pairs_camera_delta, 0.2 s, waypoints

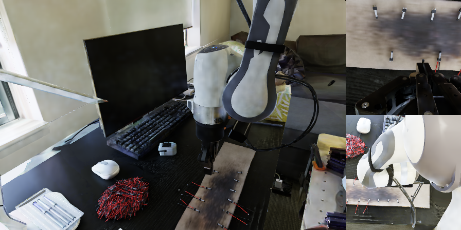R 104 158 692, 4 90 44, -41 42 -81, 4. Camera 497, -5 -90 -44

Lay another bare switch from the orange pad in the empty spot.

position x=+1 y=+3 z=+2 rotation rx=+0.1 ry=+0.2 rz=+0.1 grip=-4
